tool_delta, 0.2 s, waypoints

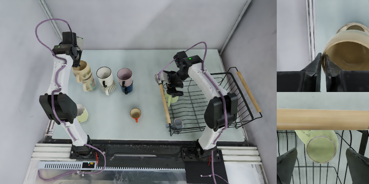R 159 809 495, -46 89 1, -15 -9 98, 84. L -387 725 612, -31 78 54, 92 38 -2, 4. Camera 966, -3 86 51, 100 3 0

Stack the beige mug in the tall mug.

R490499512500500501501 L506504518500504500496
